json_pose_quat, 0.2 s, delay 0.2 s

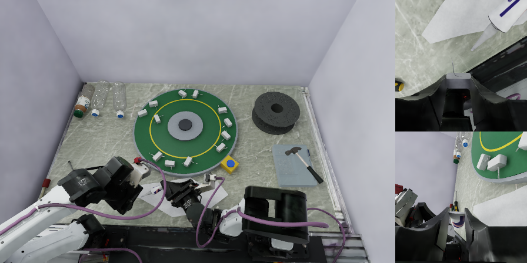R 169 71 116, 85 53 -9, 12 -35 -93, 26. L 107 203 94, 24 -22 -95, -60 -80 3, 38. Camera -104 -44 867, 54 2 -84, 3 -100 0
{"right": {"position": [0.169, 0.071, 0.116], "rotation": [0.519, -0.700, 0.236, -0.429], "gripper": 0.026}, "left": {"position": [0.107, 0.203, 0.094], "rotation": [0.067, 0.936, -0.311, 0.149], "gripper": 0.038}}

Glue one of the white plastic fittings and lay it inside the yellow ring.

{"right": {"rotation": [0.520, -0.700, 0.236, -0.429], "gripper": 0.020}, "left": {"position": [0.111, 0.193, 0.097], "rotation": [0.051, 0.939, -0.299, 0.159], "gripper": 0.000}}
